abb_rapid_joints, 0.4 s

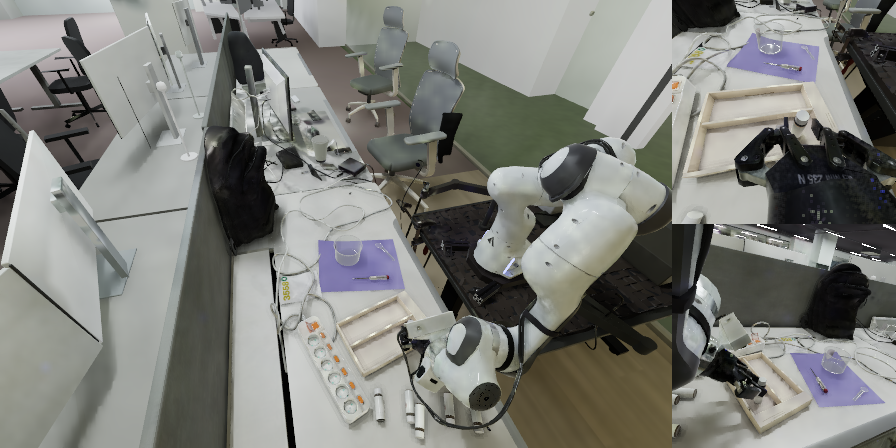R joints 67 42 -27 -118 -21 118 -34, 411 165 63, 0 -79 -61, -100 0 0, 47. Camera 746 550 931, -18 -71 -68, -97 25 -1
MoveAbsJ [67.0,42.1,-26.6,-117.6,-21.4,118.5,-33.6], vmax, fine, tool0;
g_MoveTo 46.9;

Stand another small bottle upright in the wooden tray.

MoveAbsJ [66.6,42.1,-26.5,-117.0,-21.1,118.0,-33.9], vmax, fine, tool0;
g_MoveTo 46.1;
